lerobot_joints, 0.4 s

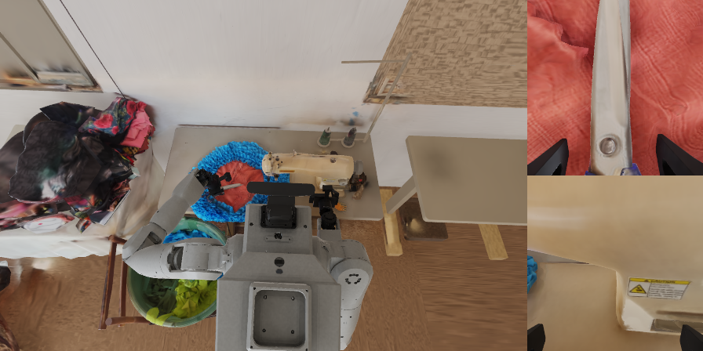R joints 31 -4 -2 126 -4 -27 0, 441 -249 146, 92 -1 -38, -1 -100 1, 89. L joints 7 50 -29 -97 -6 36 58, 492 273 18, 12 -35 -93, -94 -35 0, 58. Camera -185 41 1474, 47 0 -88, 2 -100 1
{"right_j1.pos": 30.9, "right_j2.pos": -3.8, "right_j3.pos": -2.2, "right_j4.pos": 125.9, "right_j5.pos": -3.7, "right_j6.pos": -27.4, "right_j7.pos": -0.1, "right_grip.pos": 99, "left_j1.pos": 6.9, "left_j2.pos": 50.0, "left_j3.pos": -29.1, "left_j4.pos": -96.9, "left_j5.pos": -6.4, "left_j6.pos": 35.7, "left_j7.pos": 58.3, "left_grip.pos": 64}

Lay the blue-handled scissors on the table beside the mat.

{"right_j1.pos": 30.9, "right_j2.pos": -3.8, "right_j3.pos": -2.2, "right_j4.pos": 125.9, "right_j5.pos": -3.7, "right_j6.pos": -27.4, "right_j7.pos": -0.1, "right_grip.pos": 99, "left_j1.pos": 7.1, "left_j2.pos": 50.2, "left_j3.pos": -29.2, "left_j4.pos": -97.1, "left_j5.pos": -6.5, "left_j6.pos": 35.5, "left_j7.pos": 58.7, "left_grip.pos": 0}
